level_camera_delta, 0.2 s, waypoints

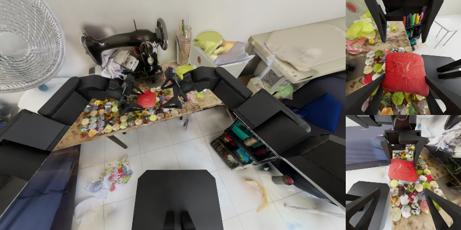R -39 392 317, -85 52 -9, -11 0 99, 99. L -135 410 307, 78 61 8, 11 -1 -99, 76. Base. Camera 500, 0 87 50, 100 0 0

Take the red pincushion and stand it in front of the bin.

R500499501501500501501 L500500500500499500486 B500500500
